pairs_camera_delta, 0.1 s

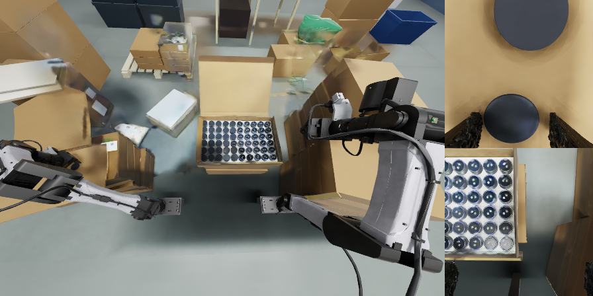R 345 -65 471, -4 -10 99, 100 1 4, 94. L -780 93 664, -20 32 93, 54 -75 38, 51. Camera 752, 1 -34 -94

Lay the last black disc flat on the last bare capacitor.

R: position x=+0 y=+0 z=+0 rotation rx=+0.0 ry=-0.1 rz=+0.0 | L: position x=-1 y=+3 z=+5 rotation rx=-0.5 ry=+0.7 rz=-0.2 grip=-5
